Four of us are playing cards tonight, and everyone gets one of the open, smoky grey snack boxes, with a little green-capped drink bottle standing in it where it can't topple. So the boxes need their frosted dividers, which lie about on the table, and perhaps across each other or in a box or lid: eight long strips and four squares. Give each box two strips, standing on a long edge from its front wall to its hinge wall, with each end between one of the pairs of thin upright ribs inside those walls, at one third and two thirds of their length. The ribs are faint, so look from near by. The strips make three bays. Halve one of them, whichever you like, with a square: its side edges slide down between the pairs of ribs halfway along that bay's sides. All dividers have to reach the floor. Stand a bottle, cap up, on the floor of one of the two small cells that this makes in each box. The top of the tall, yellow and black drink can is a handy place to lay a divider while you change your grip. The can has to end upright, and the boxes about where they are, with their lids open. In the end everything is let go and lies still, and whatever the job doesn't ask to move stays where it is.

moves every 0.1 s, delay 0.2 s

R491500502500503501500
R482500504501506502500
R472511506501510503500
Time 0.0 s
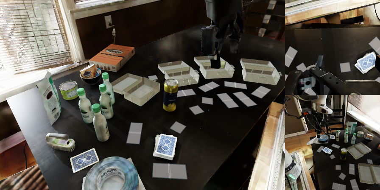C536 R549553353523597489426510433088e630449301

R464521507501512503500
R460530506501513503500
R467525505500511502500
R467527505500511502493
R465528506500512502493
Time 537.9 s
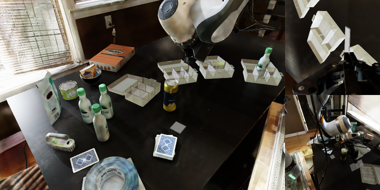C536 R558588435549571550448570451005e589454351

R528495525490503508495
R529496528490503508495
R528497530490503509495
R530499534489504511495
R525498532491503509495
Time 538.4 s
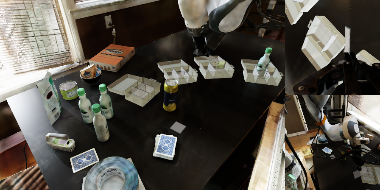C536 R570588443542582539439557445005e596453352

R526501534491503509495
R526504535490503510495
R527508538489503511495
R524509535491502509495
R521510534492501508495e504514527
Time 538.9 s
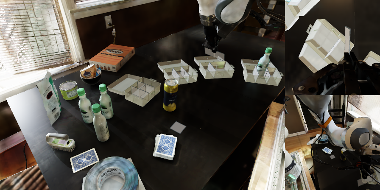C536 R580588452532591528429542443005e601453355

R517511530492501508495e503514525
R513511527493501507495
R511509526494501506495
R509508523495500505495
R508507521495500504495
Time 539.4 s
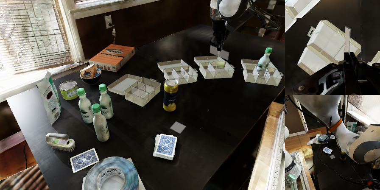C536 R589590460523595519424530443005e604456360

R507507519496500504495
R505506517496500503495
R505506516496500503495
R504506515496500503495
R503505514496500503495
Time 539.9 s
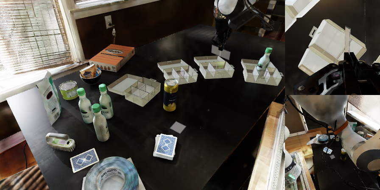C536 R593591464520597516422525443005e606458364

R501504511496499502495
R499504509496499502495
R497503508497499501495
R497503507497499501495
R497502507497499501495
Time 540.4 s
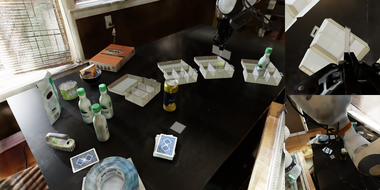C536 R594592466518597515421523443005e607459366

R498502506497499501495
R500502503
hold
hold
hold
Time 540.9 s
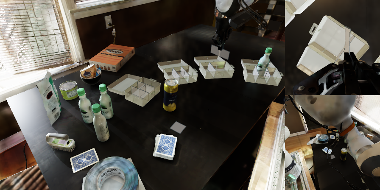C536 R593593468516598513421520442005e607460367

R500499498
hold
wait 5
R504503502499501501495e501502503
R512513511496503504495e504512515
R524527522493504508495e508525530
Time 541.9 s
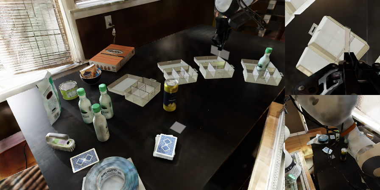C536 R593593468516598512421520442005e607461369

R534541534491504512495e513538544
R538549539491504513495e515546549
R531546535493502511495e513543544
R519533526496501507495e507532531
R507519518499500503495
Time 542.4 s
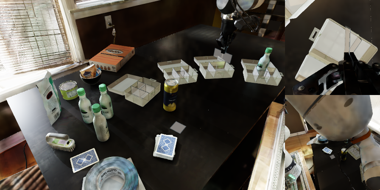C536 R602601473504600502417505445005e610467375

R501508512
R500502508
R500500506
R501501504
R502502503
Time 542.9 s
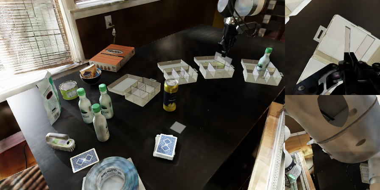C536 R604607478499600500416499445005e612473382

R503503502
R503503501
R502502501
hold
hold
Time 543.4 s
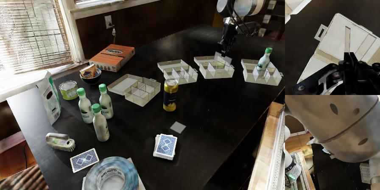C536 R605608478500600500416500445005e611474382

hold
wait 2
R500504498497500499495
R500507496496500498495
R500508497495501498495
R500510499497501498495
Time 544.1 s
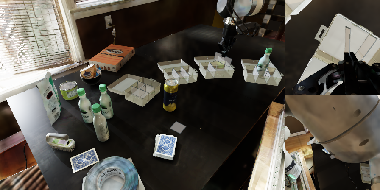C536 R605608478500600499416500445005e611474383

R501511501
R501509501
R502508501
R502508502
R502505502
